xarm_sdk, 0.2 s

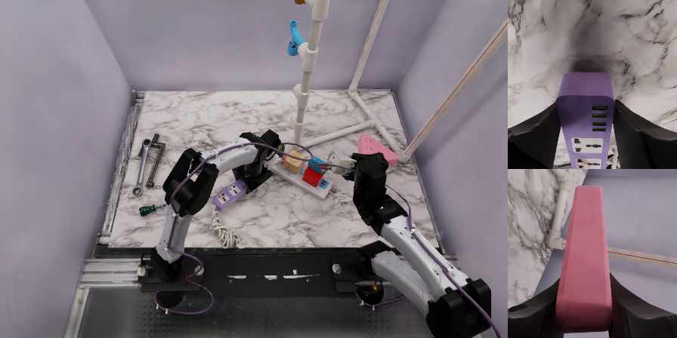R 287 -329 210, 91 -26 -32, 28 -18 94, 30. L 293 74 34, 9 5 -99, -76 -65 -10, 50. Camera -168 44 968, 49 0 -87, -1 -100 0
right.set_servo_cartesian([286.6, -329.1, 209.6, 108.6, -5.4, 72.3])
right.set_gripper_position(294)
left.set_servo_cartesian([293.2, 74.0, 33.8, -174.3, -1.3, -49.6])
left.set_gripper_position(491)

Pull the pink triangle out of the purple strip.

right.set_servo_cartesian([303.7, -376.4, 156.6, 113.4, -2.8, 72.6])
right.set_gripper_position(0)
left.set_servo_cartesian([266.9, 43.6, 57.2, -177.4, -6.4, -71.3])
left.set_gripper_position(98)
